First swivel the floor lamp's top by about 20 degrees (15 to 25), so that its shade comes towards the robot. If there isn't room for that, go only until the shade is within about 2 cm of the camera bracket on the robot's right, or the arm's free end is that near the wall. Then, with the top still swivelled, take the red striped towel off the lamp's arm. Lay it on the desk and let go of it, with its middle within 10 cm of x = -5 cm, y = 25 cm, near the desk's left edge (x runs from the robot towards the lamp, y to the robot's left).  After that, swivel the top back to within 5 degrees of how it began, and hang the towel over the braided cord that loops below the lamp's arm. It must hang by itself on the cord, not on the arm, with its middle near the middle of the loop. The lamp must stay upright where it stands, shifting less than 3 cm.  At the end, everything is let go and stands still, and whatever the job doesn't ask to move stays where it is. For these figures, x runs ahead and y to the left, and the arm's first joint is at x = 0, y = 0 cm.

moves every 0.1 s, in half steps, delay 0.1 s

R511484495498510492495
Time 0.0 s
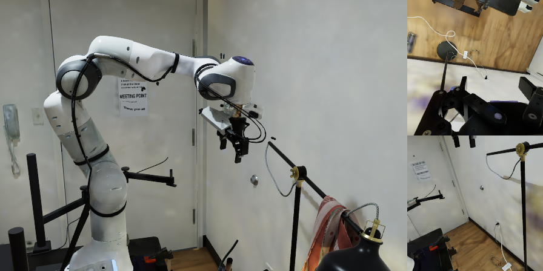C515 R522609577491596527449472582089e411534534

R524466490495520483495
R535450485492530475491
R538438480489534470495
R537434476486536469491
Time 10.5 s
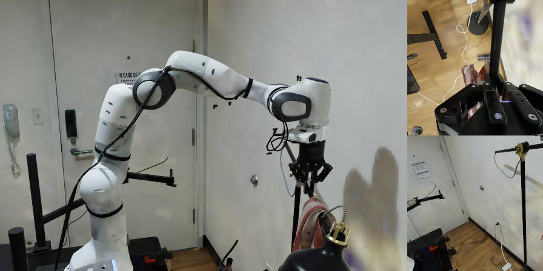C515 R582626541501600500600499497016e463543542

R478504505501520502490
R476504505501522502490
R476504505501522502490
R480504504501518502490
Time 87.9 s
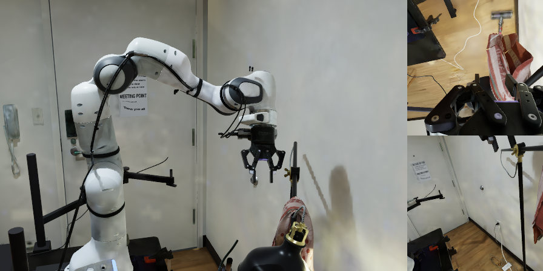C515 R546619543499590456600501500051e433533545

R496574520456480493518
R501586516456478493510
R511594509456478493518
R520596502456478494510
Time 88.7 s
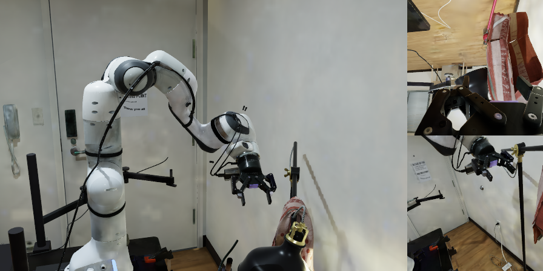C515 R544640542513561422599498515082e444536551

R553560488470496499500
R559552488472498496500
R551542497479498498500
R549540497481498500500
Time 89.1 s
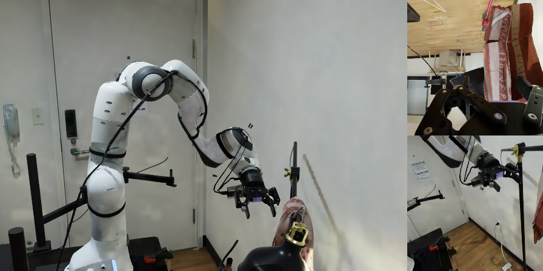C515 R547648538515549414599498516082e455540555

R546536499484498501500
R545534497484498501500
R541532496485498500500
R537530499487498500500
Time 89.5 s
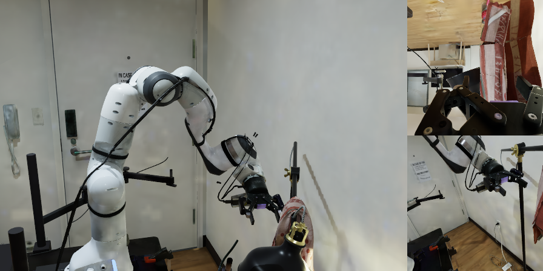C515 R551652537515542411599499516082e462544557

R535528500487498500500
R534526500488498502500
R534526500488498502500
R532526501490498501500
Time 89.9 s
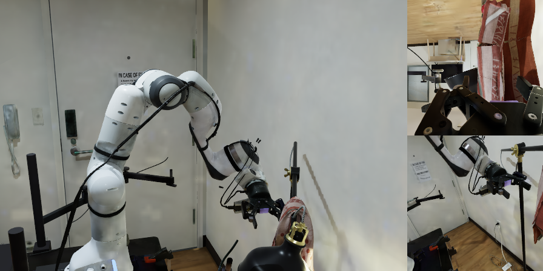C515 R553654535515538409599499516082e466546559

R530522503492498500500
R526518504494498502500
R523514506
R521512506
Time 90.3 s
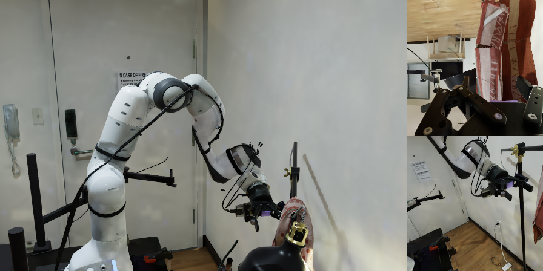C515 R554656535515535408599498515082e468548559

R519510507
R519512507
R516512505
R512510505
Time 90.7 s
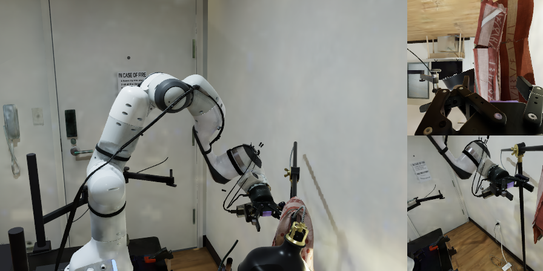C515 R555656535516535408599498516082e469549560

R507504502
hold
R502496499
R499496498
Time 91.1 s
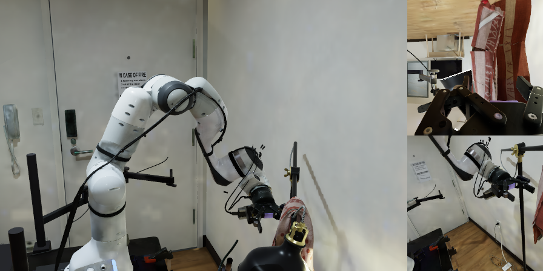C515 R557658536516534407599499516082e471551561

R498496499
R498496499
R498498499
R498498499
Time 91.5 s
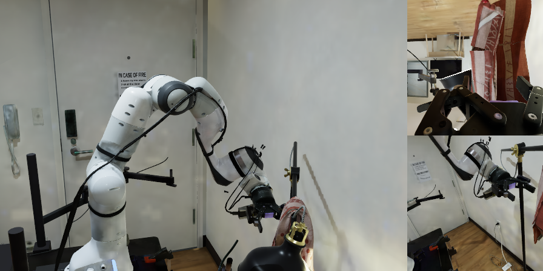C515 R557658536516534407599500516082e471551561

R498498499
R498498499
R498498499
R501510477
R505524455
R507536435
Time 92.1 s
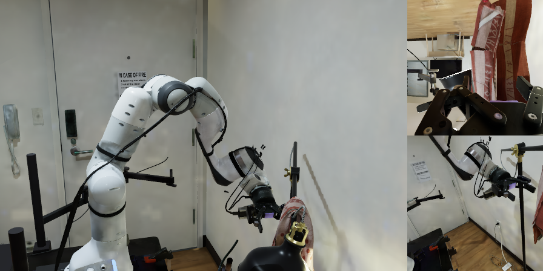C515 R557657535515533407599500516082e471551561

R509548426504498501500
R506546446506496500500
R506544456506496500500
R505542463506498498500
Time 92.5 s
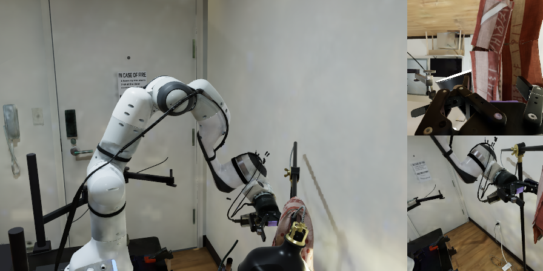C515 R558660525515532407599501516082e473551559

R503536476506498498500
R504536474505498496500
R506536473505498496500
R506536471505498496500
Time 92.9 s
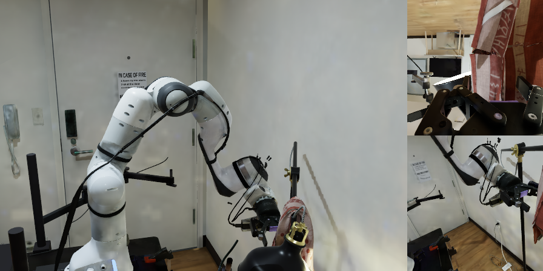C515 R559662520515532407599502517082e473552558

R504534478507500496500
R503532482507500496500
R504532484507500496500
R504530484507498496500
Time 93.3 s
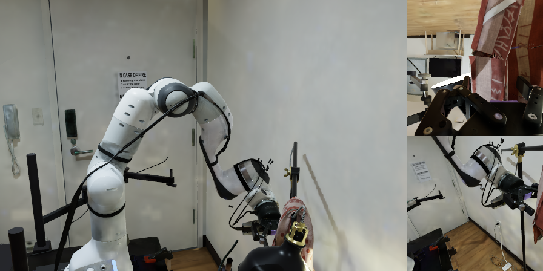C515 R559663517515533407599503517082e474552557

R505532482507498496500
R504532480505498494500
R501532483505500494500
R501530489506500494460
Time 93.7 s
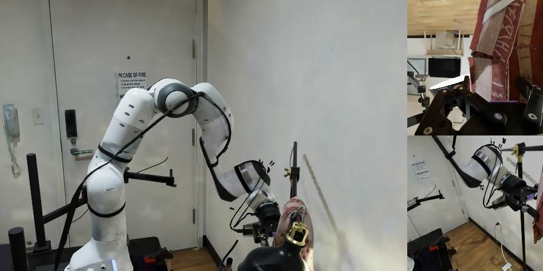C515 R560664515515532407598503517082e475552556

R501528496507500496460
R501526498506500494460
R502526499506500494460
R500526500506500494460
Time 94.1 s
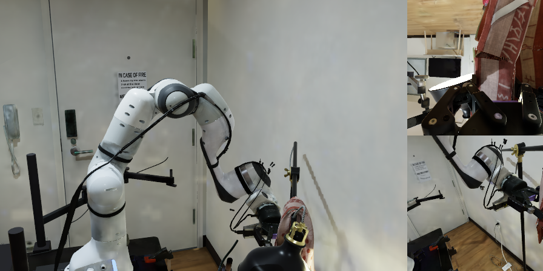C515 R560665514515532407599502517057e475553556

R499524498505500496460
R498522499506500498460
R496516499504500499460
R496512501
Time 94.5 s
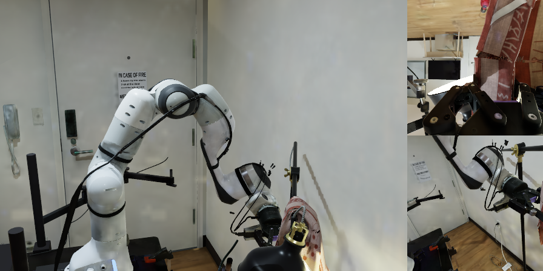C515 R561666514516534407598500517055e476553556

R496508501
R497506503
R497504503
R499502504
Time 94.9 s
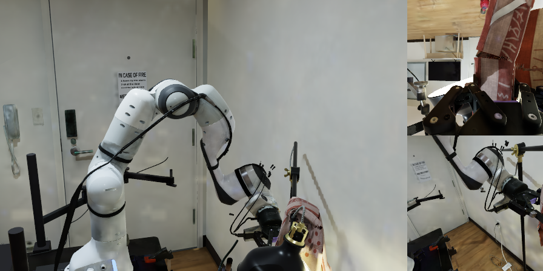C515 R560667513516534408599500517055e476553555

R499502504
R499502504
R499502504
hold
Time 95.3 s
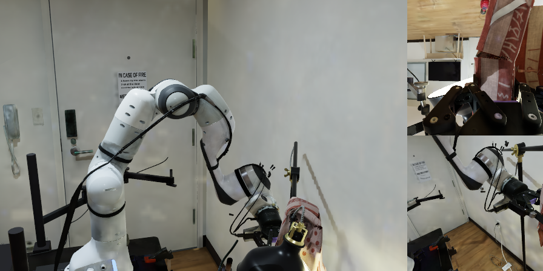C515 R560668513516535408599500517055e476553555

hold
hold
hold
R476482510504496511490
R448464516506492521490
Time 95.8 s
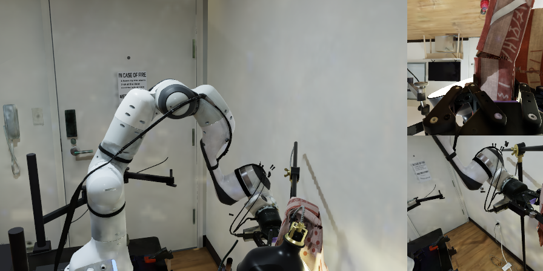C515 R560668513516535408598500517055e475552555

R425446521508490533490
R410428526512488538490
R411412523513490544490
R413400518512490546490
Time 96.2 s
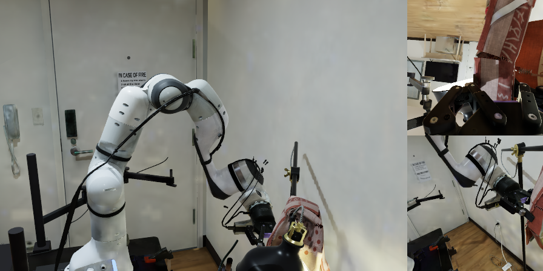C515 R552665517515540410597512521055e469548554

R422392511511494551490
R430388505512496553490
R437382498511498555490
R441378497509498556490
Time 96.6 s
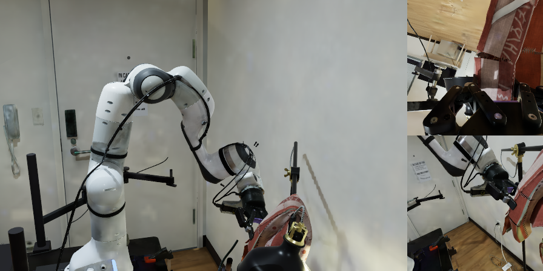C515 R543655521507550414591532526054e457540552

R447380497507498558490
R454382499507498558490
R466384500508498560490
R477386501510498560490
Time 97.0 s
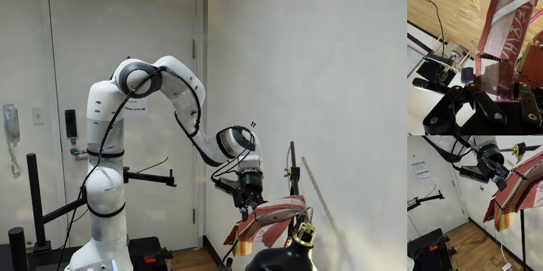C515 R537642522496554416579554530055e448536550

R486386502510498560490
R490386503510498560490
R492386502510498560490
R493388504512498561490
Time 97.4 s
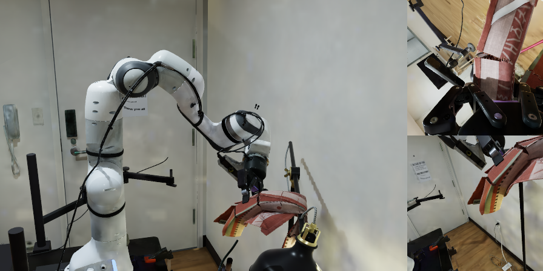C515 R535629522484554417561571535055e446536549

R494416506510500545490
R495446506507502531490
R493470504504504520490
R490478503502506514490
